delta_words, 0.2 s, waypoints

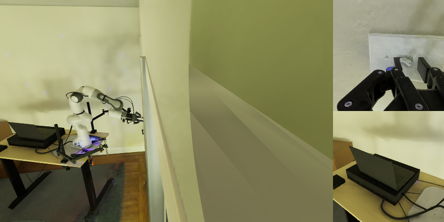R -239 831 1637, 96 26 8, 26 -97 3, 28. Camera 1154, 0 41 91, 100 0 0

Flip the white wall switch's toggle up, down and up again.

R right 2 down 1 away 1 tipaway 1 tipleft 1
